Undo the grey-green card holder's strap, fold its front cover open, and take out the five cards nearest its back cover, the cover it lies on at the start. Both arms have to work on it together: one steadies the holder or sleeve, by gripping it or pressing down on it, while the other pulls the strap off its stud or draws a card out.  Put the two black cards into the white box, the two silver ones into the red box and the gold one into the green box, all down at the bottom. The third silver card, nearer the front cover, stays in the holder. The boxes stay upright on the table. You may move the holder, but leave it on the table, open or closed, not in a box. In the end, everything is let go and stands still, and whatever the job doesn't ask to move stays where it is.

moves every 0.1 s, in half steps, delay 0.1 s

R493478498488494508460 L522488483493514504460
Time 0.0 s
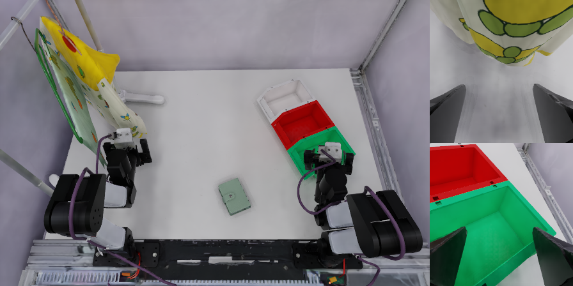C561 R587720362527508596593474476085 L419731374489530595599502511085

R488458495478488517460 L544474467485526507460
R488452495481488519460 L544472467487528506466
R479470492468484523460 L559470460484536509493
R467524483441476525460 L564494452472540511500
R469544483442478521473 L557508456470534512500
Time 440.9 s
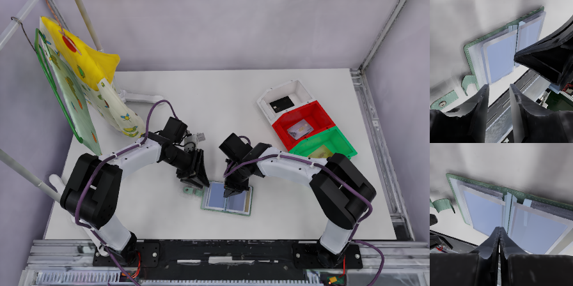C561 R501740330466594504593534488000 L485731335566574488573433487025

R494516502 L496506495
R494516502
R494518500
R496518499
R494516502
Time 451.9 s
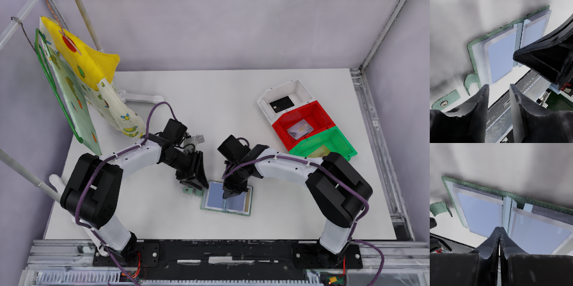C561 R500742329466594503593534487000 L484732334565575488574433488025

R499496504
R499496504
R499496504
R501496504
R501496502
R501496502
R501496502
R501496502
R501496502
R501496502
R501496502
R500496500
R500496500
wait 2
R498500501
R498504501
R498506501
R498510501
R496514501
R498518501
R498524501
R500528500
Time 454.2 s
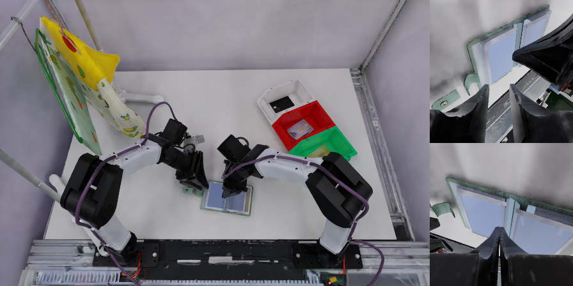C561 R499741330465594504593535488000 L484732334565575488574433488025

R501528497
R505528496
R506528494
R506528494
R506528494
R506528494
R506528494
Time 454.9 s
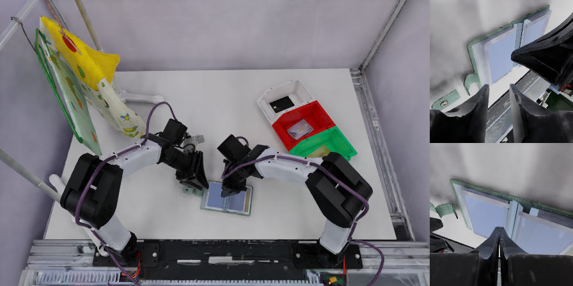C561 R499742331464593505592536488000 L484732334565575488574433488025

R506528494
R504526494498500494500
R506526494498500494500
R505526496498500494500
R507526496498500494500
R506526494498500494500
R506526494498500494500
R507526496498500494500
R507526496498500494500
R509524495498500494500
R511522494498500494500
R513522494498500494500
R513522494498500494500
R513522494498500494500
R513522494498500492500
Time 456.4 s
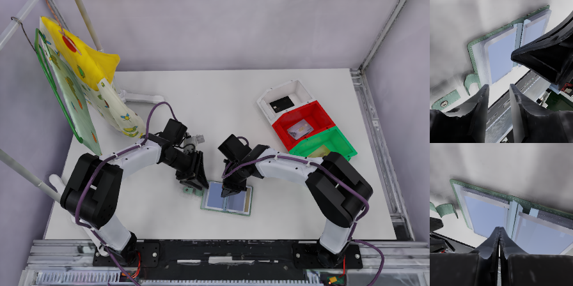C561 R499742331463593504592537488000 L484732334565575488574433488025

R513522494498500492500
R513522494498500492500
R513522494498500492500
R513522494498500492500
R513522494498500492500
R513522494498500492500
R513522494498500492500
R513522494498500492500
R513522494498500492500
R513520494498500492500
R513522494498500492500
R513522494498500492500
R510502493498500488540 L487508511498500488474
R508482493496500482540 L471516522496500474474
R495474491495500472540 L462522527495500466484
R484470490493498466527 L461528529495502464500
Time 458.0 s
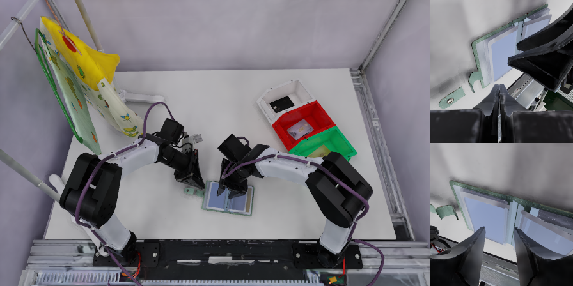C561 R499741331466594504593534488039 L482732336569571488570430490000

R483478487493500465523 L473524521497506465500
R493494479489502459513 L489512512502508472500
R503502478488506458500 L500504506504508480500
R502504480489506459500 L504500505506506486500
R507502483492506469500 L506502504505504490500
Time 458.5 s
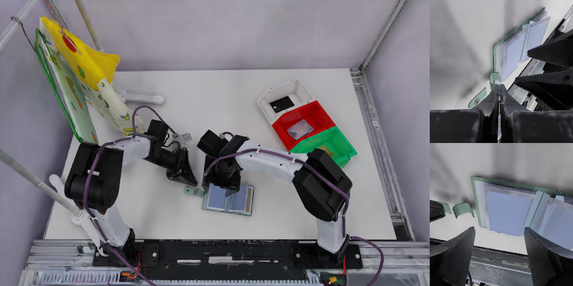C561 R493737331482598502598518490063 L477735339578560486560420494000

R512506484493506471500 L504504505504504492500
R513508487494506468500 L501506504503502495500
R506512492494504468500 L501506502
R503512491495504470500 L499506503
R511506488495504477500
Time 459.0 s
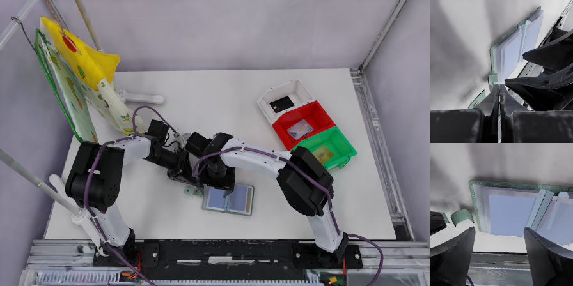C561 R492739330496600500599504489063 L478735339580558485557419491000

R515500487496504482500
R513494489498504488500
R510494491499504490500
R506494492499502492500
R506494492498502492500
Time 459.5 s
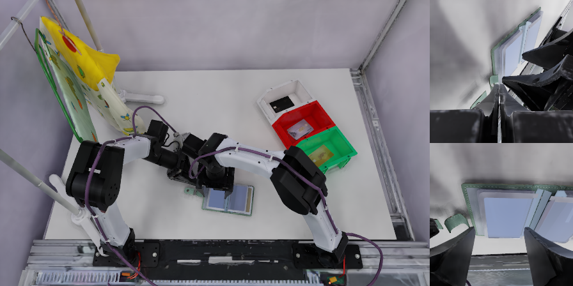C561 R493740329502600498599498488063 L478735340581558486557418491000

R504496494498502494500
R505500496
R506504498
hold
hold
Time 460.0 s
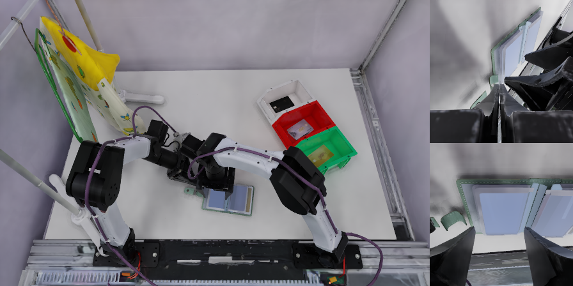C561 R494739328505600497599495487063 L478735340581558486557418491000

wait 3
R496504501
R496508501
R496514501
R494518502
R496522501
R498524501
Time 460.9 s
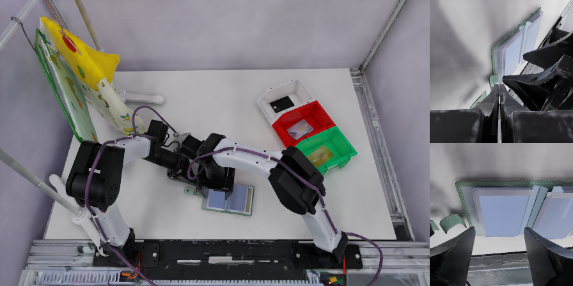C561 R494740329505600497599494487063 L478735340580558486557418491000

R499526498
R503530497
R504528494
R504522494
R505516496
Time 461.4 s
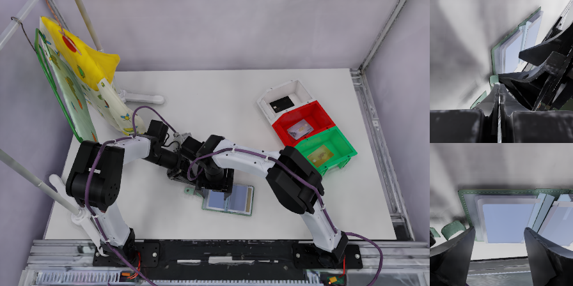C561 R493743329505600498599495487063 L478735340580558486557418491000

R505514496
R504514494
R504512494
R505512496
R504510494
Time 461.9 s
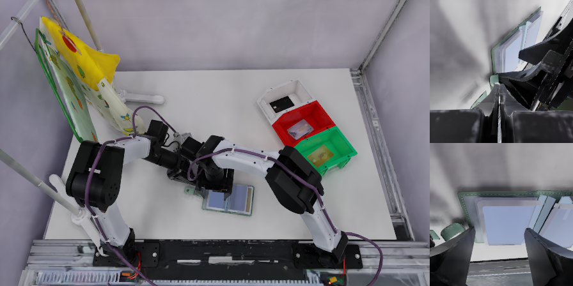C561 R493743329504600498599495487063 L478735339580558486557418491000

R505510496
R505510496
R505510496
R505510496
R505510496
R505510496
R505510496
R505510496
R505510496499500498495
R507510496499500498495
R507510496499500498495
R509510495499500498507
R509510495
R509510495499500498507
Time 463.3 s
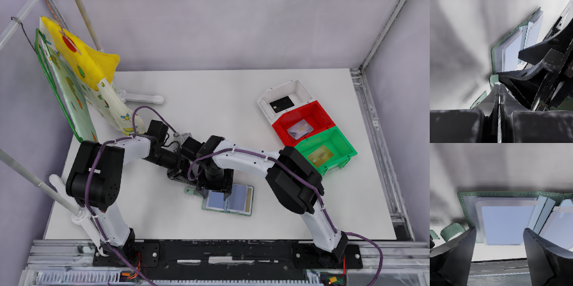C561 R493743329504600498599496487061 L478735339580558486557418491000

R509510495
R509510495
R509510495
R509510495
R509510495
R509510495
R509510495
R509510495
R509510495
R509510495
R509510495
R509510495
R509510495
R509510495
R509510495499500498507
R509510495
R509510495
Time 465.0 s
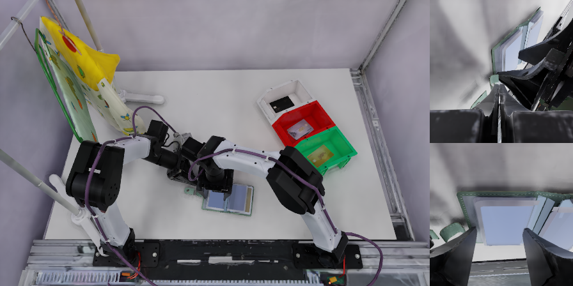C561 R493743329504600499599496487059 L478736339580558486557418491000

R507510496
R507510496497500499507
R507510496
R507508496497500499505
R509506495
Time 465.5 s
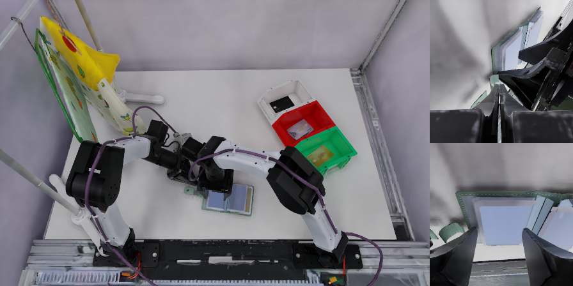C561 R493743329504600499599496487057 L478736339580558486557418491000

R509506495
R507504496497500499505
R507504496
R507504496
R507504496
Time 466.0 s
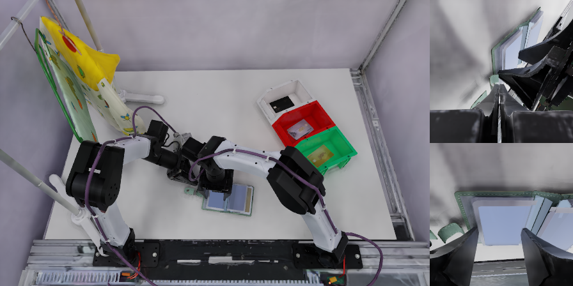C561 R494743329504600499599496487055 L478736339580558486557418491000

R507504496
R507504496
R507504496
R507504496
R507504496
R507504496
R507504496
R507504496
R507504496
R507504496
R507504496
R507504496
R507504496
R507504496
R507502496500498506500
R507498496500498515500
R506496494500498521500
R504494494501498523500
R504494494500498525500 L506502498
R507492496500498527500 L512504498
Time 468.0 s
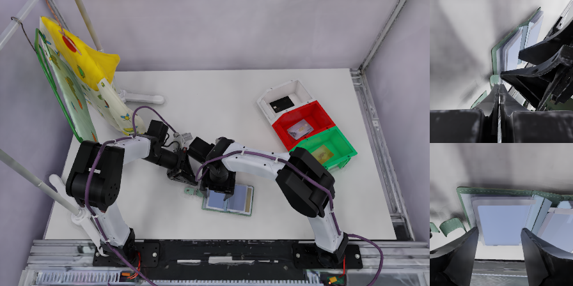C561 R493742329493600502599507486054 L478736339580558486557418491000

R506492494500496527500 L516508497
R506492494501496529500 L521510500
R504490494501496529500 L524512503
R506490494502496531500 L524512503
R506492494499494521500 L519510507
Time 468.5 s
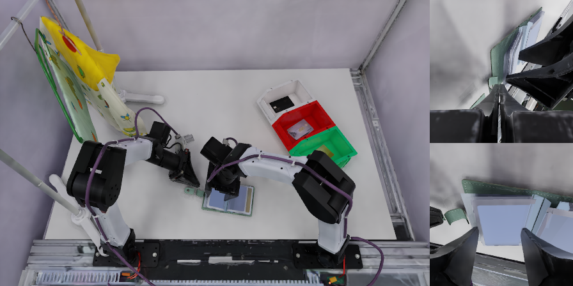C561 R494741329475597505596526486054 L480736338580558485557418493000

R506492494500494521500 L518512505
R506492494501494523500 L518514505
R507492496502494520500 L516514503
R507494496500494513500 L514514504
R505496496499494504500 L510510505
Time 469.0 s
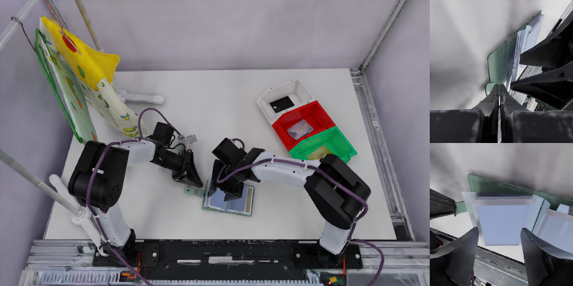C561 R494740329461592506591540486054 L482737338580558485557418493000

R507496496 L508510504
R507498496 L507508502
R507498496 L507508502
R507498496 L505508503
R507498496 L503506503
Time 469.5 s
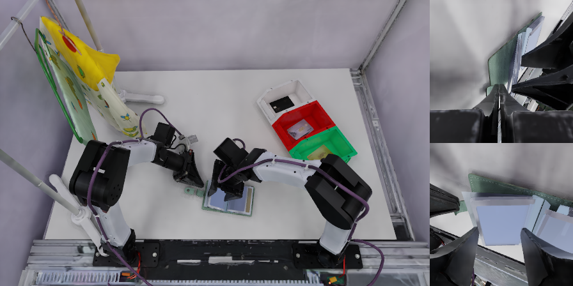C561 R494740329459591506590541486054 L483738339580558486557418492000

R505498496
R505498496
R506498498
R506498498
R504498499
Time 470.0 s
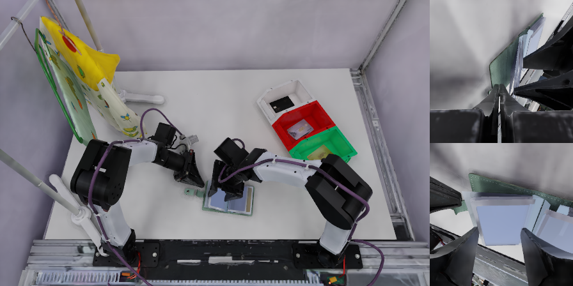C561 R494740328459591505590542488054 L483739339580558486557418492000

R504498499
hold
hold
hold
hold
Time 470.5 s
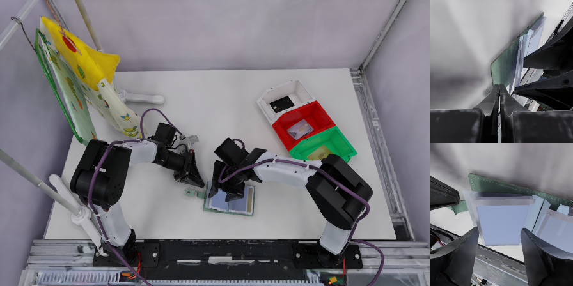C561 R495740328459591504591541489054 L483739339580558486557418492000

hold
R499498503
R497498503 L508500498
R497498503 L518502496
R496498501 L526506496
R497498503 L530508497
R497498503 L527508500
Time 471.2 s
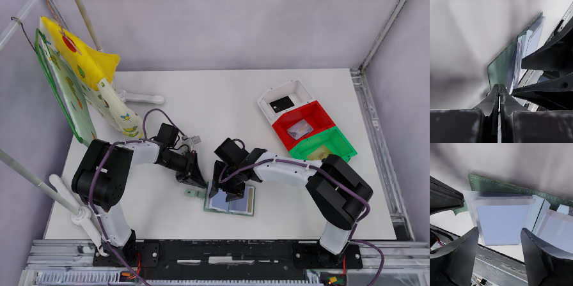C561 R495740328460591504591541489054 L485739338580558485557418491000

R497498503 L524506503
L522504503
R496498501 L522504503
R497498503 L517504501
R496498501 L511504503
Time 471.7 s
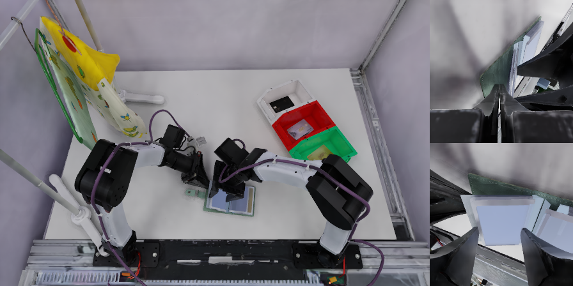C561 R495740328460592505591540489054 L489740337580558485558419492000

R494498502501500502514 L508502504
R492496502501500502512 L508500504
R490496503501500502510 L509500501
R489496504 L511500501
R501476502 L509498501
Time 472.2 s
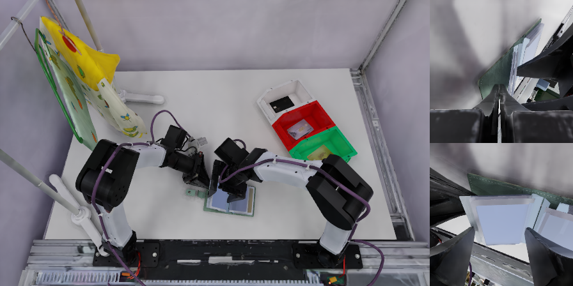C561 R495740328460592504591540486065 L490740337580559486558419492000

R511458501 L509498501
R523446499 L507498502
R526436502506496506500 L505498503
R525440505507494508500 L503498503
R514460506506492506500 L503498501
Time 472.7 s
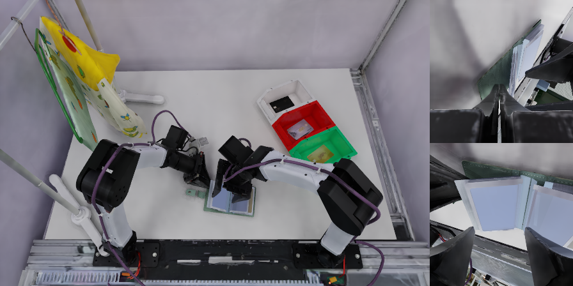C561 R500735326462593504591538484065 L491740337580559486558419492000

R513474502506490504500
R513482500504490505500
R511478503506490506500
R509476503507492508500
R508478499505490509500
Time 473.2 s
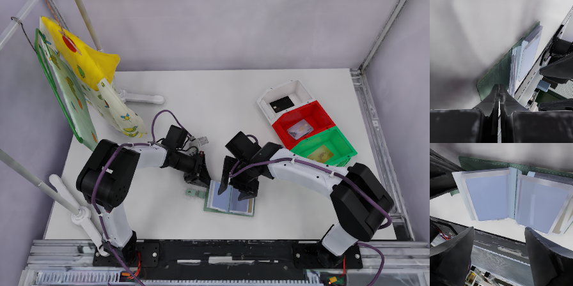C561 R504731327463593505592537484065 L491740338580559487558419491000

R508484498504490507500
R510486497504490507500
R505486496504490507500
R499488498503490510500
R494488502503490510500
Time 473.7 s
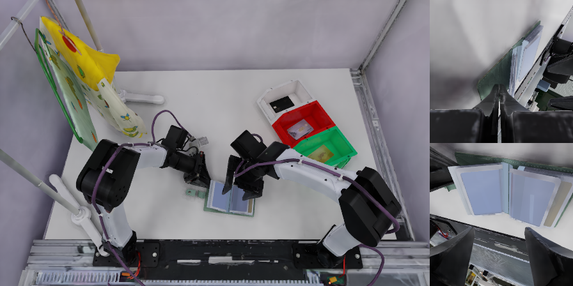C561 R507729326464593505592537484065 L491740338580558487558419491000

R492492501503490510500
R490492501505490509500
R487492500505490509500
R488492502505490509500
R488492502505492509500
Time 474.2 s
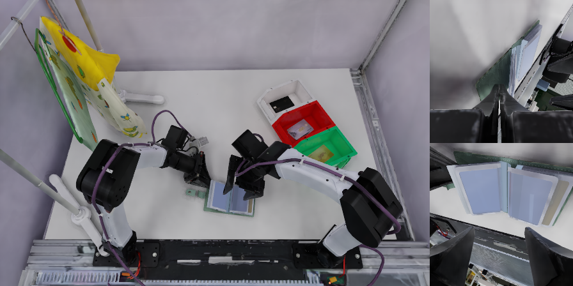C561 R508728326463593504592537485065 L491740338580558486557419492000

R489492504504494507500
R491494505504496507500
R493496504
R496498506
hold
